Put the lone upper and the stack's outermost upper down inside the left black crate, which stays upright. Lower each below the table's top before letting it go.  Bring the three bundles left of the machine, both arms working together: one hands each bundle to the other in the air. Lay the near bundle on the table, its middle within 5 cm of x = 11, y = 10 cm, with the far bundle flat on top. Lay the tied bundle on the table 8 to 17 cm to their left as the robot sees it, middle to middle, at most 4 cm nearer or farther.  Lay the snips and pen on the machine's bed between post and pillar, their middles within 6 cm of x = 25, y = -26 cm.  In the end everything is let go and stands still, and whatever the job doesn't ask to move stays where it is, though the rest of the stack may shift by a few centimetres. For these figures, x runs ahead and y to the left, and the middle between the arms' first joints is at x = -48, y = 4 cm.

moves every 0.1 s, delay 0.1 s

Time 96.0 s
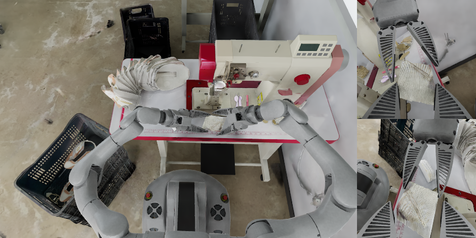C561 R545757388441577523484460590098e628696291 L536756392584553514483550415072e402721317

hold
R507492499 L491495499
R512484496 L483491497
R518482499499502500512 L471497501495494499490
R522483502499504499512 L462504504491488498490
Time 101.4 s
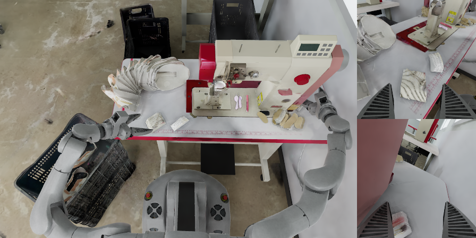C561 R677771443505545589590459516108e625721297 L457758393562563547561499421098e380718274

R520498481499502497500
R521498481499502497500
R520498481
R520498481500502498500
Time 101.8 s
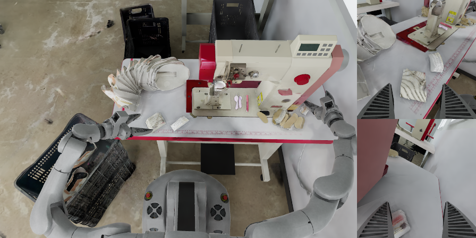C561 R685769435509545589589456514108e629719289 L457758393562563547561499421098e380718274

R517500483499502497500
R515500484
R508490492
R500482499
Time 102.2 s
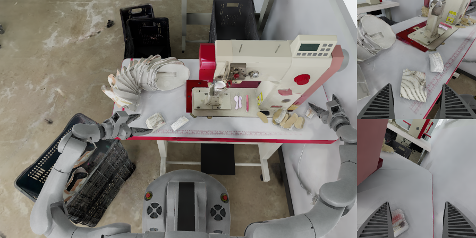C561 R690768430511545589588454512108e631717285 L457758393562563547561499421098e380718274

R496484499499504502460
R496490496499508504460
R495496491498513508480
R493501487497517511500
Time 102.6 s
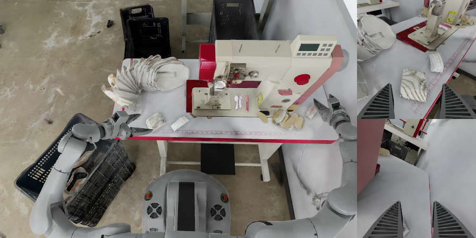C561 R688764428518547586591459503066e633714280 L457758393562563547561499421098e380718274

R490503484497521514500
R488502483497524515500
R487504482496524515500
R486505482495524515500
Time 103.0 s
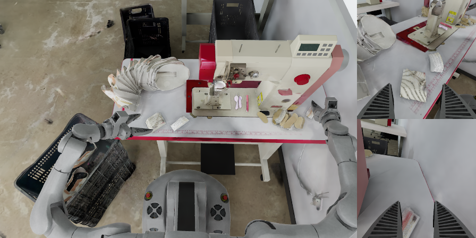C561 R684766421535556575594480471067e633711277 L457758393562563547561499421098e380718274

R486504484495523514500
R485503486496522514500
R488503488496520512500
R492502490497518510500
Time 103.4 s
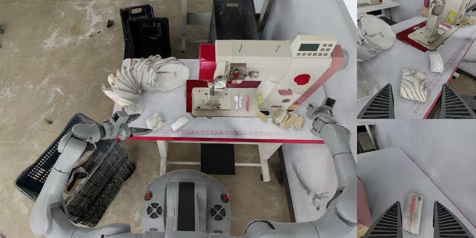C561 R678768414544569557581498441067e632708282 L457758393562563547561499421098e380718274

R494502493498513507500e496500512
R496501496499508505500
R499508495498504502500
R501503499
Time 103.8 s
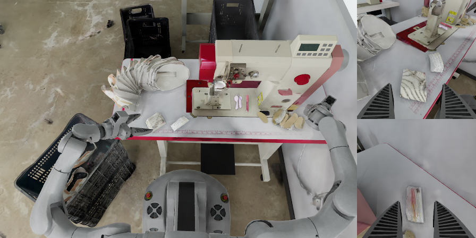C561 R676768412545573551572503431067e631707286 L457758393562563547561499421098e380718274

hold
hold
hold
R498501503499498499500
R496502506497496497500
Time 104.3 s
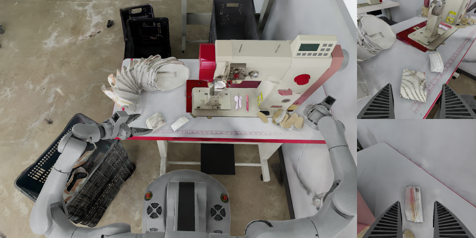C561 R676768412546574550572502431067e631707287 L457758393562563547561499421098e380718274

R498509507497496497500
R500515507498497498500
R503517504498498498500
R504515504
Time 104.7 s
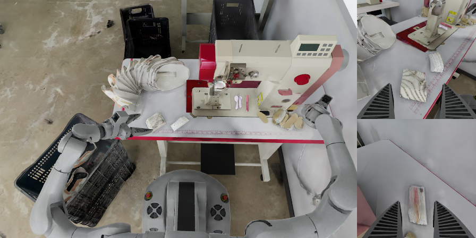C561 R675772415546574550575498434067e630707290 L457758393562563547561499421098e380718274

R504512504
R504510503
R503507502
R502506501
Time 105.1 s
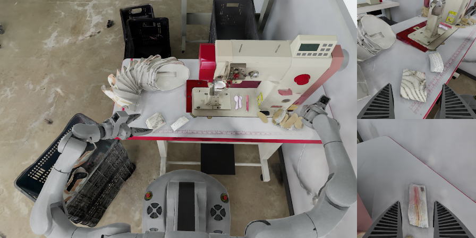C561 R676776417546574550575498434067e629708291 L457758393562563547561499421098e380718274

R502503500500500500460
R502502500500500500460e500496499
R501501500500500499460
R500500500
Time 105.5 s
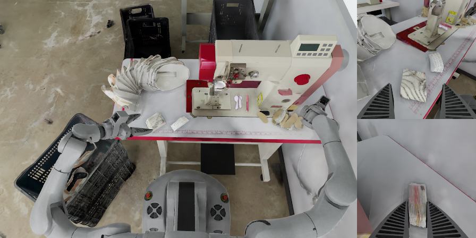C561 R677777417546574550575498434036e629708291 L457758393562563547561499421098e380718274

hold
hold
R501500500500500500514
hold
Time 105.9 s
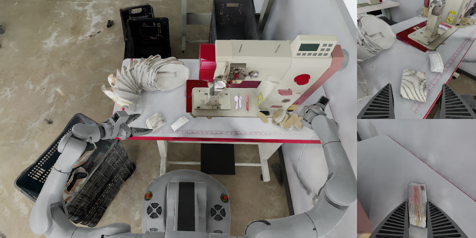C561 R677777417546574550575498434036e629708291 L457758393562563547561499421098e380718274

R500490498500500500464
R499479496500500500460
R493470490497497500465
R487468485495493500465
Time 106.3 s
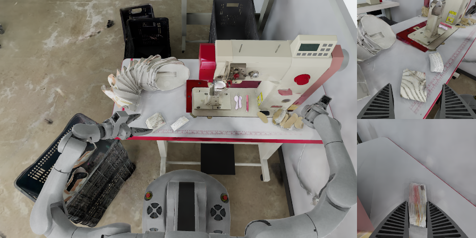C561 R676772414546575548576496435036e630706290 L457758393562563547561499421098e380719274

R477472478491488499465
R471478471487484497490 Le501506504
R459479466486479496490 Le501507504
R450479464486477495490 L502498500
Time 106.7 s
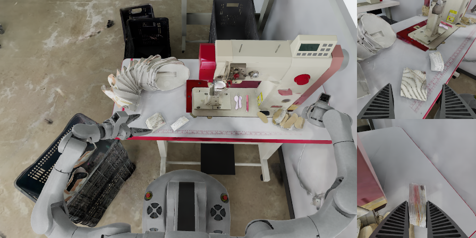C561 R666764404538581545586486451036e630702288 L457759393562563546561498421098e380719274

R443479472489476494490
R436480480492476495490
R433484489495476496490
R432487495498475495490
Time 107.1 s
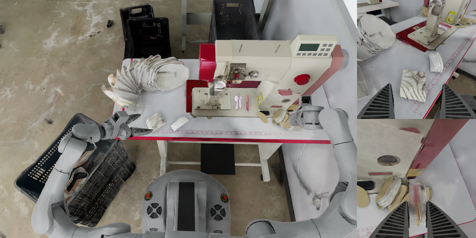C561 R642758393529585543596474486036e631697286 L457758393562563547561499421098e380720275

R431492498499474495490 L508499503502503499478
R431495499499474496490e497488504 L517498505504505497478
R431497499499474495490e496487506 L531495508507509495492e504520510
R430490500500473495490 L540494509509512493500e506524515
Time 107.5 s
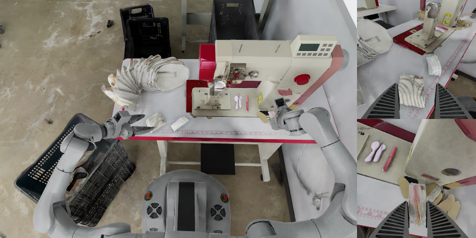C561 R614756393517585550593469521036e630695287 L462758394566560546556500417074e380722276

R430492498500472495490 L552486508513516492500
R431498495500471495490 L557484506515519494500
R430499492500470496490 L560480502516521495500
R430498490499470496490 L558476501518521494500
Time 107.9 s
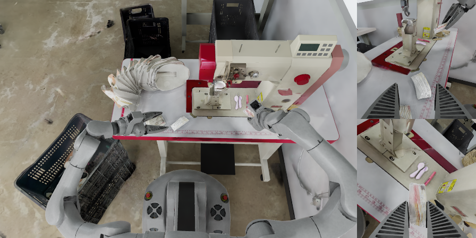C561 R583752394499583556571461559036e628691291 L487754396583545534531513406075e385732286

R431495491500470496490e494487506 L555476498519520494500
R432492490501470496490 L554478495518520494500
R434486490503470497490 L545481493515518495500
R437488489503470497490 L536482494512515496500
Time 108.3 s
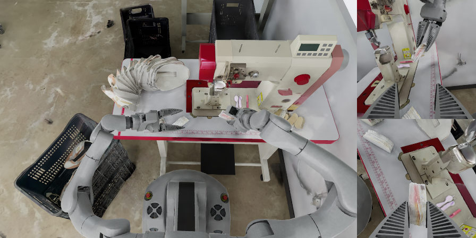C561 R556749392480583552537458583036e626687294 L509747393593532518506534406075e393738297

R447491488502473497490 L524487496509511497500
R455492489502477497490 L516490498506508498500
R469494493502484498490 L508495499503504499500e500489508
R479495495501489499490e497503507 L503497500e495486502
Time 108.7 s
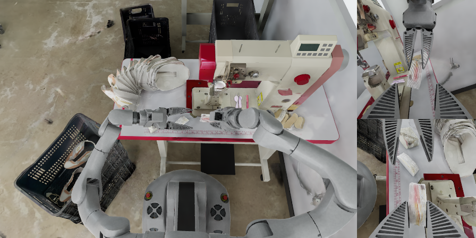C561 R538746389467583545507454589036e624685296 L517744390596528508496542409075e397739304

R490498498500494500490e499505505 L497498503
R497504498 L499499502
R501502500
hold
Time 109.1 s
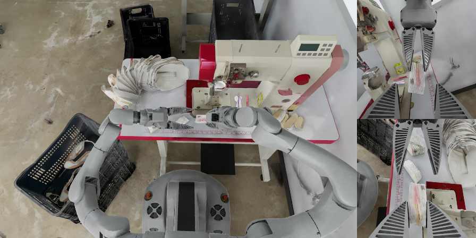C561 R535745388464583544502454589036e624686297 L516743391596528509496543410075e397737305

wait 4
L507502500
L514504501
L522506502
L526507502
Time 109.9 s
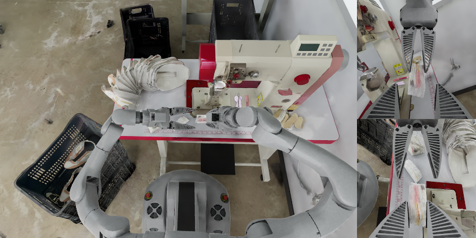C561 R535745388464583543502454589036e624686297 L521745392596527509497543410075e398737306

L522505501e506498508
L517503501e504496506
L507498502501499500460
L503498500501500500460
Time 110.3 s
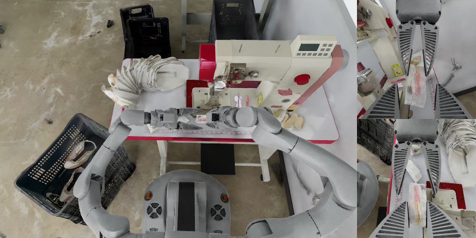C561 R535745388464583543502454589036e624686297 L528746392596527510497543410054e401737309

L501501499500500501460
R499501498 L499501501500499500469
R499501498 L499501502500499500472
R499501498 L499501501500500500472
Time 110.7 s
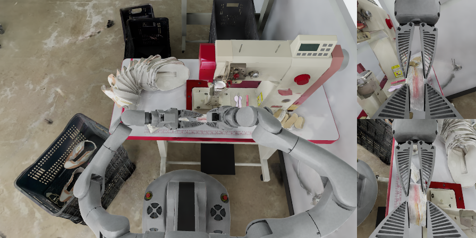C561 R536745389464583544502454589036e624686297 L529746392596527510497543410029e401737309

R499501498 L499501501500500500472
hold
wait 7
R500500499500500500533
R500500499500500500533
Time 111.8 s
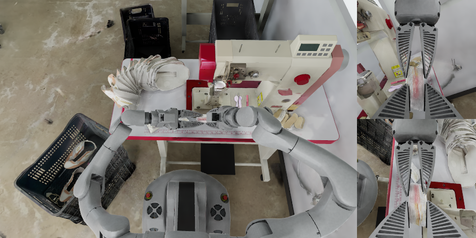C561 R536745389464583544502454589037e624686297 L529746392596527509497543410029e401737309

R499501499500500500529
R500500500500501500506
hold
hold
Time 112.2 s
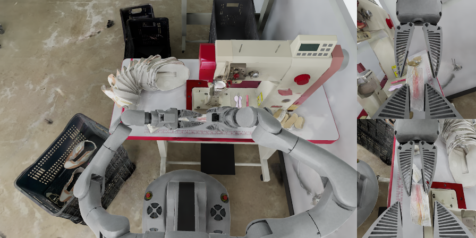C561 R536746388465583544503454589067e624686297 L528746392596527510497543410029e400737308

hold
R503491496 L492498499
R508483492 L483496498499499501490
R521476491 L483499500495495501490
R533474491 L487505502492492501490
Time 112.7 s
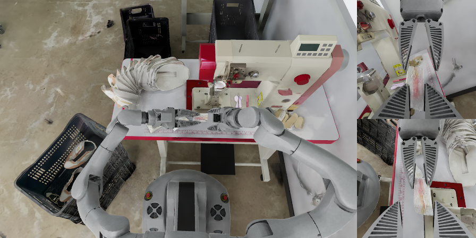C561 R539741385465583543503455589067e626686293 L523745393595528512500541409029e398736306

R539481494 L486511505488487503490
R542487498 L484513507484483504490
R533492499 L480516506482481505490
R524494500 L477518505481479505490
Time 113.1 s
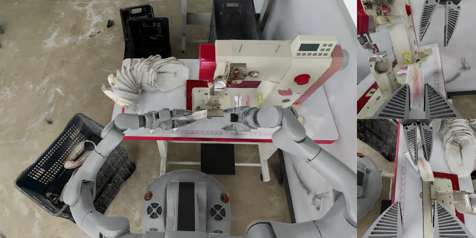C561 R553736382465583543502455589067e630689286 L518748396590535526517525405029e393734301

R512497501 L474520503481478506490
R505498502 L472522500481478507490
R502499501 L470519496484481507490
R502499501 L469514492486483506490
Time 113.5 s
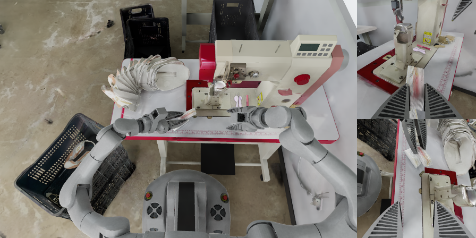C561 R557735382465583544503454589067e631692283 L503756399573553543550502413029e391732299

L474511491489488505490
L481511489492492504490e496489500
L492511496496496502490e492483496
L494513506499498502490
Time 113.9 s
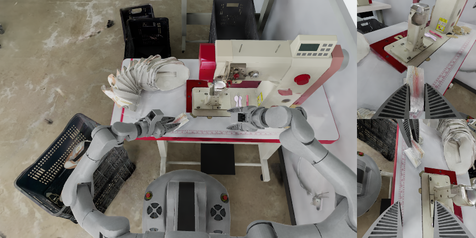C561 R557735382465583544503454589067e631692283 L495761396565561545561495421029e392733300

Re500493497 L500507503
Re500493497
R497491502
hold
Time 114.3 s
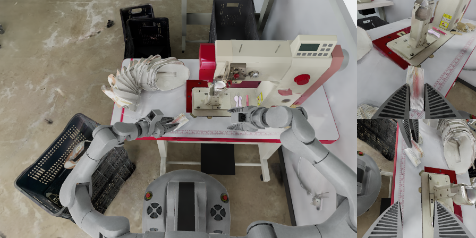C561 R558734383465582545503453588067e631691282 L494763397563563546562495421029e391731299

R500505498
R500504499
hold
hold
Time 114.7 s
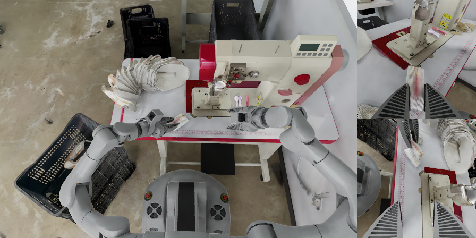C561 R557735382465583544503454589067e631691282 L495763397563562546561495421029e391731299

hold
hold
L501506500
L502512500
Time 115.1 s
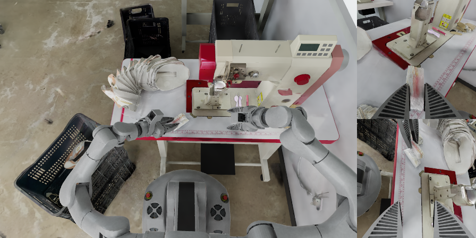C561 R557735382465583544503454589067e631690282 L495763397563562546562495421029e391731299

L502514498
L501512498e492487492
L501507498e493486494
L496498503
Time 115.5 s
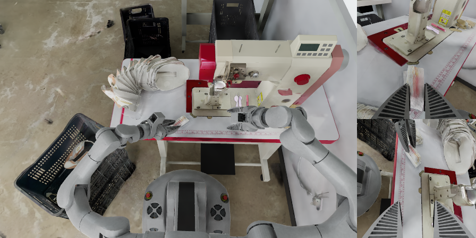C561 R557735382465583544503454589067e631690282 L495769397563563545562495421029e389729297

L500498500501500500528
L501499499501500500528
L500500499500500500524
hold
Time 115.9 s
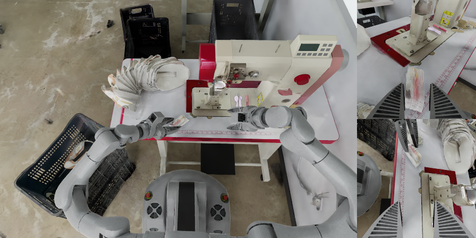C561 R557735382465583544503454589067e631690282 L495768397563562546562496421053e389728297

hold
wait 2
L497490496
L494481494
L489472493e491474493
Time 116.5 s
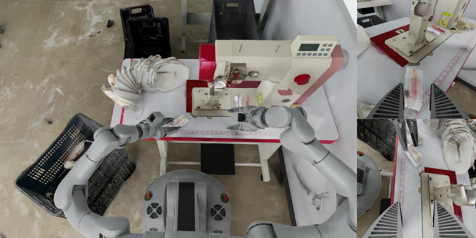C561 R557735382465583544503454589067e631690282 L494764396564562545561495421055e388725296

L486466491e489466489
L483467497
L487475498
L493489498
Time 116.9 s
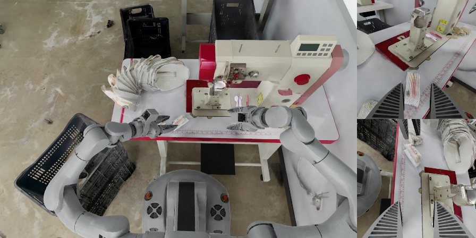C561 R557735382465583544503454589067e631690282 L490754392564562545561495421055e385718293

L496496501e497489496
L498499501e498491497
L499496502
L501498500
